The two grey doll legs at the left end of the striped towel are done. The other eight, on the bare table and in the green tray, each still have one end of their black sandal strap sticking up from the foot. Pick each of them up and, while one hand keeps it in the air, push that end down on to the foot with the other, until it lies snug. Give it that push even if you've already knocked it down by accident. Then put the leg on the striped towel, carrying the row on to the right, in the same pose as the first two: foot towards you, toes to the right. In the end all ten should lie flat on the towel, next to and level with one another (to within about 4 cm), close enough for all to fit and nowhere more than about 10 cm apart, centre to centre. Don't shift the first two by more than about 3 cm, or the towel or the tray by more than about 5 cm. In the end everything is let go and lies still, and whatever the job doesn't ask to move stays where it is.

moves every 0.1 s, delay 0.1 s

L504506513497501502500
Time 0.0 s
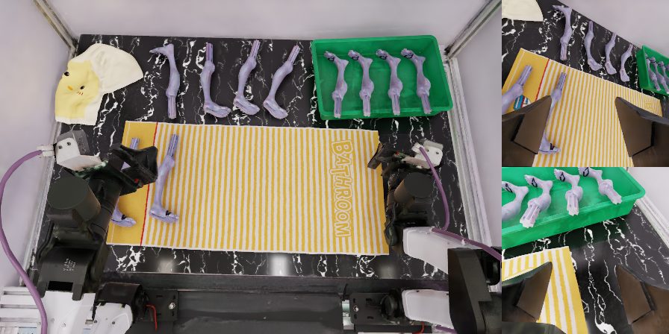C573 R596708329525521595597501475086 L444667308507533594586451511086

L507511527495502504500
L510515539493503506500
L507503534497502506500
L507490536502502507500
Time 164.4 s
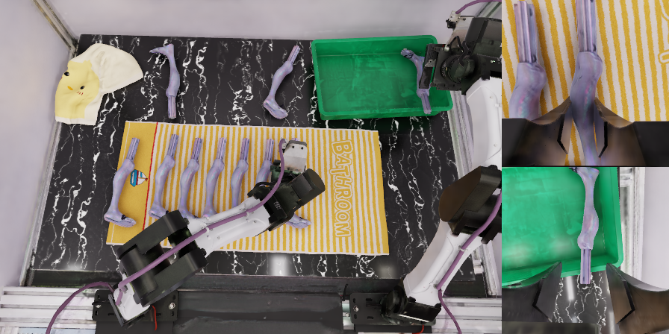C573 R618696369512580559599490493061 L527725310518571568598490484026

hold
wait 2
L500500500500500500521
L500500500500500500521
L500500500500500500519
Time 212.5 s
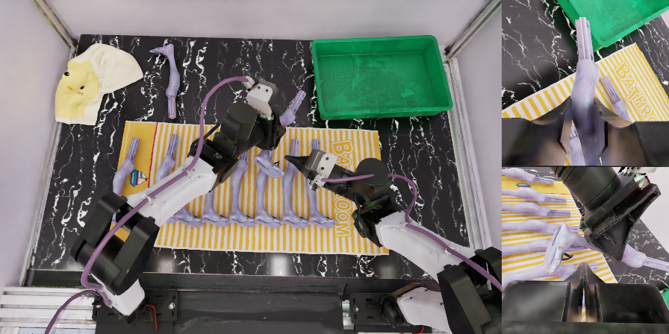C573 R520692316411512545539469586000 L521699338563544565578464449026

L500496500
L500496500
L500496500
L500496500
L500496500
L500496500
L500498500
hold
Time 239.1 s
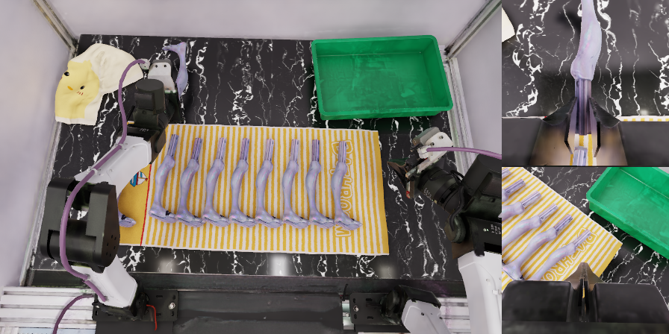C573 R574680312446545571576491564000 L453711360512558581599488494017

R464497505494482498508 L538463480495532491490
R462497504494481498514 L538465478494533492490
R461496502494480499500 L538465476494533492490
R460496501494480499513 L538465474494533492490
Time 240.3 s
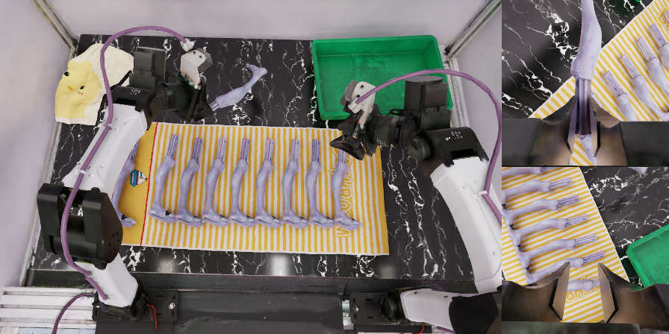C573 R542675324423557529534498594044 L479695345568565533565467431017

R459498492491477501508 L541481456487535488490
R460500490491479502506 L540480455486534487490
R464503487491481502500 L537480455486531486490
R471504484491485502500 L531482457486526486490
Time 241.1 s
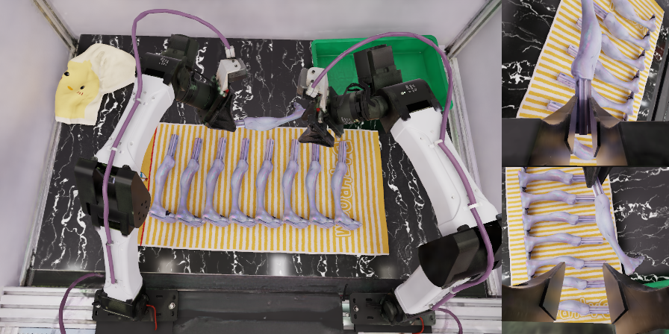C573 R525677327419559505510506599052 L493693334579561493528454416016

R483504489495495503500 L517480472490511488490
R484505491496496503500 L516481472490510488490
R484503492496496503500 L516480474490509488490
R483502492497496503500 L517479476491509488490
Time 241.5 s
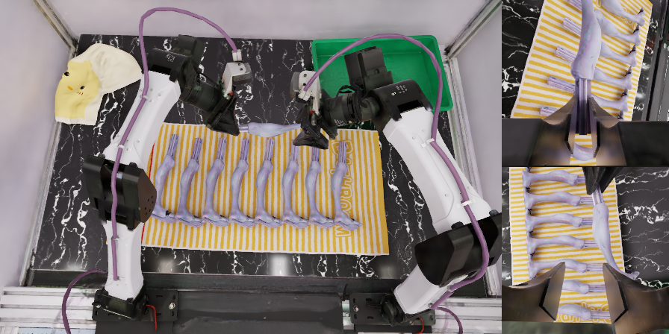C573 R523678326419559503508506600052 L495693331579559485521451415016

R486503491496497503500 L515480478491507489490
R489501492496497503500 L512481479491505490490
R492500492496498503500 L510481480491504490490
R493501491496498502500 L510481482492503490490
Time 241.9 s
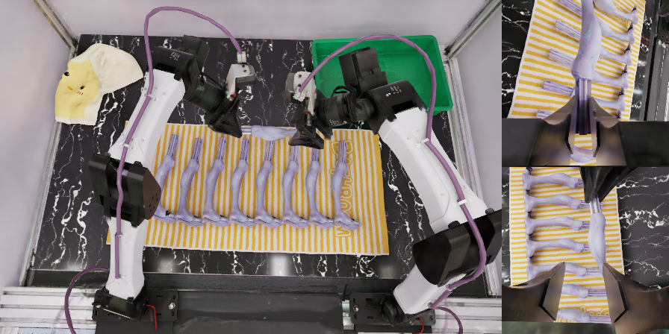C573 R521679326419559502507506600052 L496692330579558482518450415016

R493501491496497502500 L510481483492503490490
R493501491496497502500 L510481484492503490490
R494501491496497502500 L509482485493503491490
R495501493496498502500 L508485486493502492490
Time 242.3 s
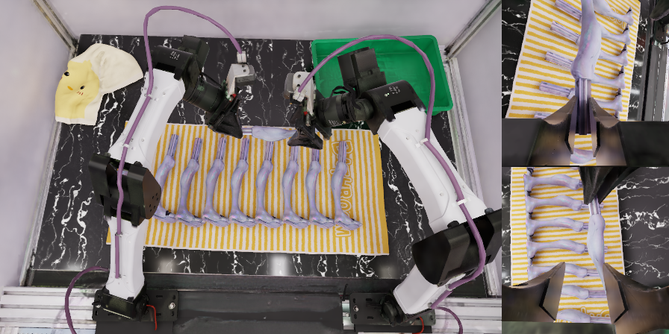C573 R520679325418558500506507600052 L497690329581555480514448416016

R498500494497499501500 L506490488494501494490
R500500496 L504494492495500496490
R501501497 L502497495497500498490
L500499497
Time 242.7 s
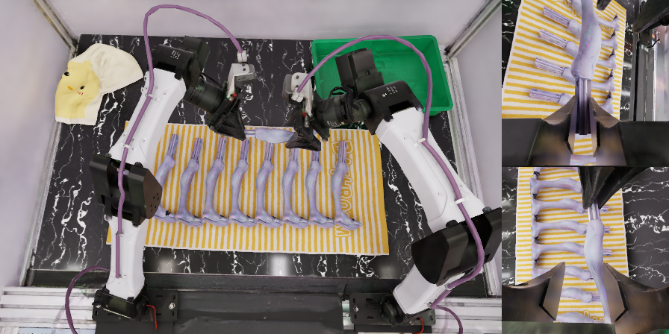C573 R519679324418557498504509599052 L499688326583550477511444418016

hold
hold
hold
hold
hold
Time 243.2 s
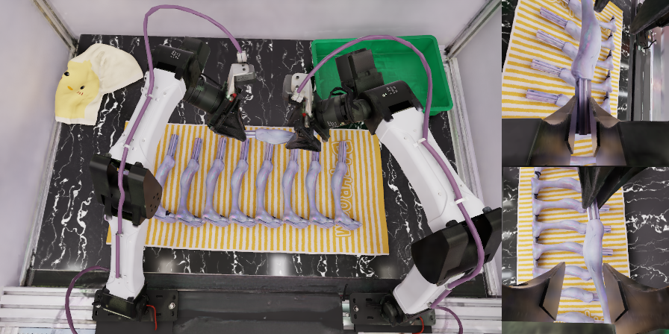C573 R519679324418557498504510599052 L499688326583550476511443419016

hold
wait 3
R495506502
R490512505500502498500
R486519507
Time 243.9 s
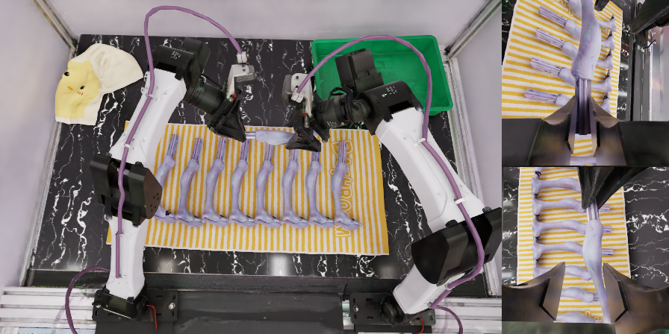C573 R518679323418557498504511599052 L499688326583550476511442419016

R483524510501502498500
R485528513502502498500
R486528514503503498500
R488525514503503498500 L500498501
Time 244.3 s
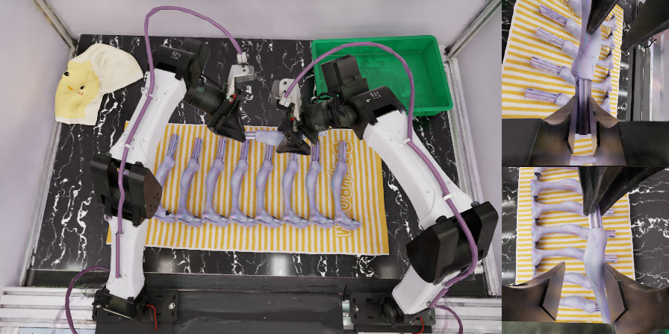C573 R513685324418557497504511599052 L499688326583550476511443419016

R488523512502503498500 L500497501
R492516511503502499500 L500497501
R496511511503502499500 L500498501
R499506510503502499500 L500498501
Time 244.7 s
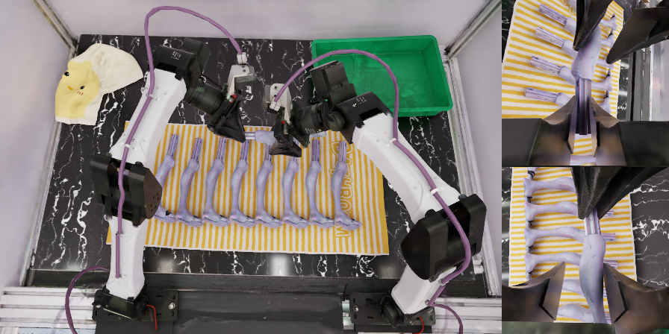C573 R510690324418557497504512599052 L499688326583550476511442419016

R500504510503502499500 L500497501
R500504509503502498500 L501498501
R501505509503502498500 L500498501
R501504508502502498500 L500498501
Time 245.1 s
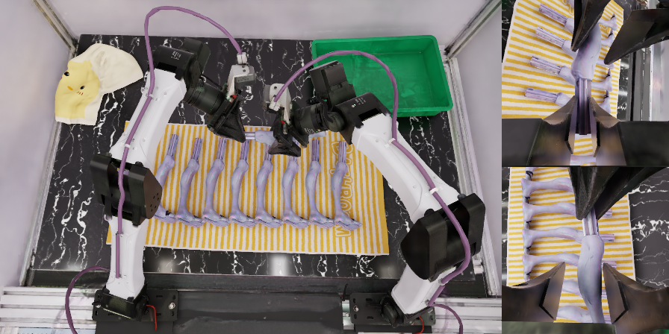C573 R510690325418558498505511599052 L499688326583550476511442419016

R500502506 L500498501
R500500504501501500460 L501498501
R500498502501500500460 L500498501
R500496501501500501460 L500498501
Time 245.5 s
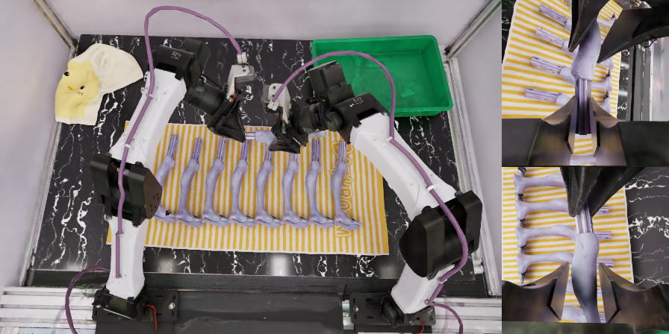C573 R511692326419559499507510599027 L499688326583550476511443419016

R500496501501500501474
R500496501501500501475
R500497501501500501475
R500497500 L501499500500500499528
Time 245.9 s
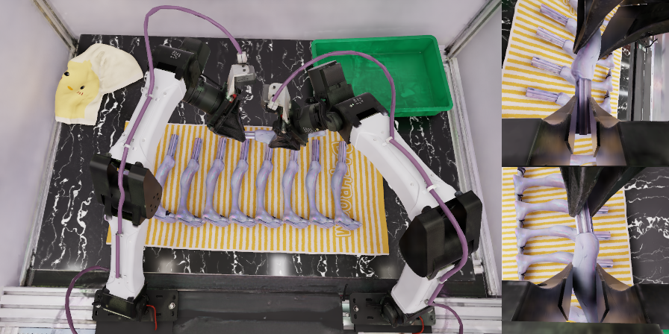C573 R510692327419559499507510599026 L499688326583551476511443419016

R500497500 L501499500500500499528
R500497500 L501499500500500499526
R500497500
R500497500 L499502499
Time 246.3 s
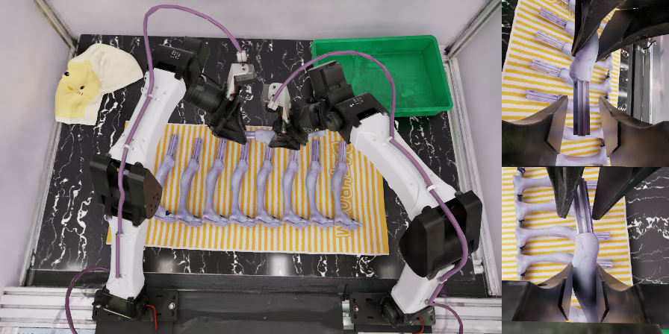C573 R510692327419559500506510599026 L499687326584549476510443419043

R500497499 L499502499
R500498499 L499503499
R499498499 L490493507502498500500
R500498499 L481483514504496498500
R500498499 L477477517505495498500
R502497499499501500490 L471473518505492497500
R503495500498502500490 L468476514503490496500
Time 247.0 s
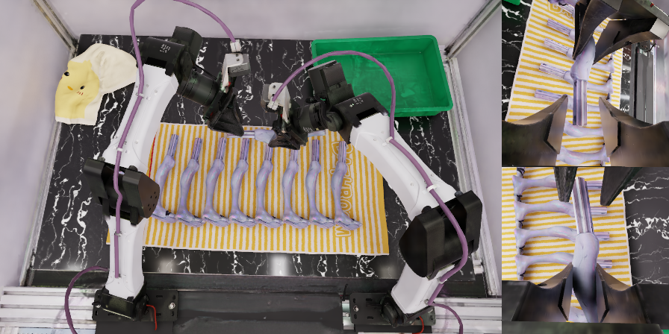C573 R510692327419558500507510599026 L495678331586548484512450414043

R504494500498502500490 L472483509500491497500
R510488501495506501490 L483475499503491498500
R517482503491510501490 L495469491507492500500
R524475504488515502490 L511476479509492502500
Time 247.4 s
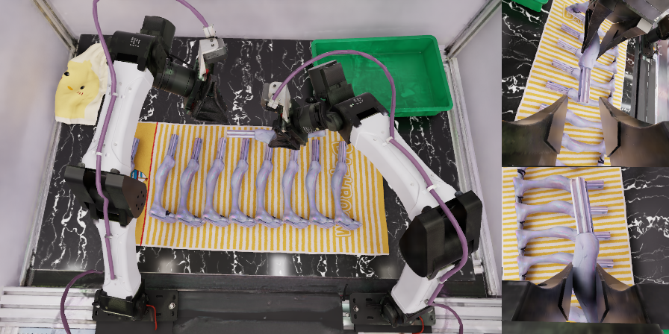C573 R511692327419558500510513599026 L489671331588547493519451415043

R527469505486517502490 L521482477513492504500
R521468503489515503490 L523496485511493505500
R519465501488515503490 L529507493513491505493
R519466499486517503490 L530516501514488504493
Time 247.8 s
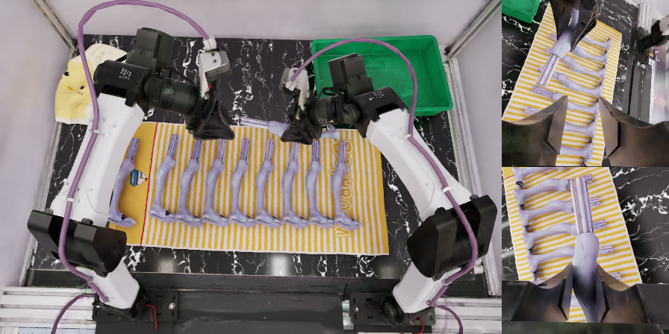C573 R519686329419558507526525593026 L496661318589546501521462410042

R515472498488513503490 L521523506509488504494
R517471499487515503490 L525515511512486500493
R518470499486516503490 L530510517515484495494
R518467499483519503490 L535514515515482491489
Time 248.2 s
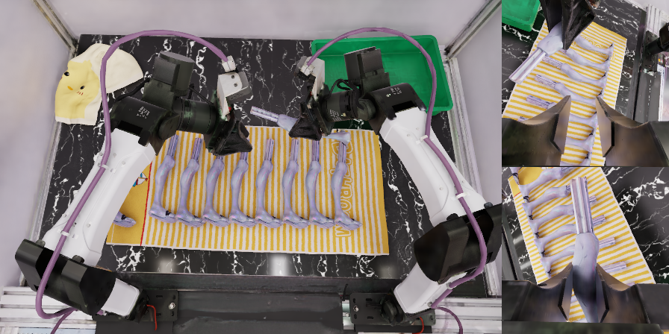C573 R524681329419557511538537585026 L503667313588546511527468409031

R520465499482521503490 L542509516515481487493
R518465498482522502490 L545498523516481481489
R517467497481522502490 L545492527515481477493
R516470497481523501490 L543487528513482474489
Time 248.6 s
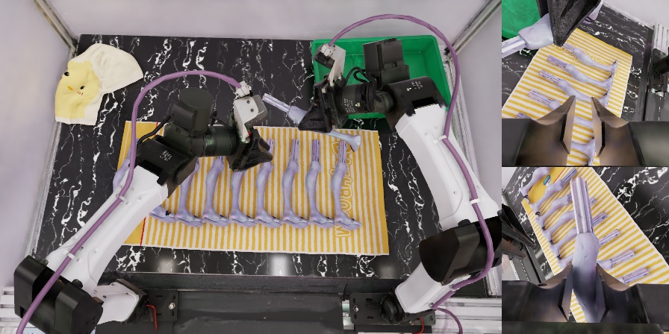C573 R528673330420557518552551569026 L516671310592533522532471410018

R515471497480523501490 L543482526512483471493
R514473497480524501490 L541480523510485469491
R512473498481524501490 L540485521507487469495
R511475498481524501490 L536490518504489468490
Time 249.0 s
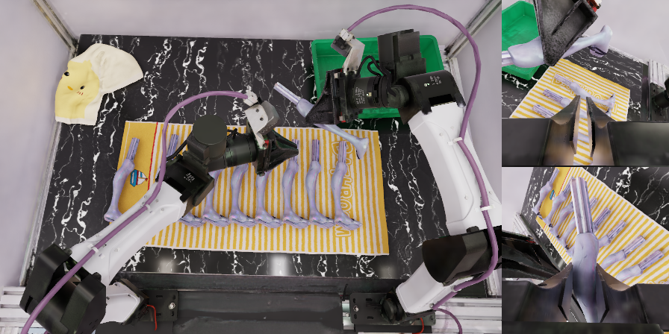C573 R531667330423559523562563546026 L529667311595508529530470410005

R510476499482523501490 L532490514503490468494
R509479499484521501490 L529489511502492468500
R508483499487518500490 L526489508502493469500
R507490499490513499490 L517489509502493475500
